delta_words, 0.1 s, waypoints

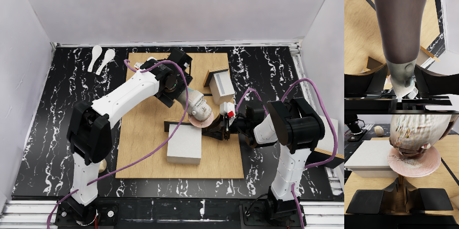R 127 922 484, -99 12 7, 7 0 100, 13. L 24 805 578, 6 85 53, 61 -45 65, 75. Camera 953, 0 86 51, 100 0 0

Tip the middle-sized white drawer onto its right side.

R right 0 tipaway 0 close 13 L left 40 down 10 tipnear 1 tipleft 3 close 41
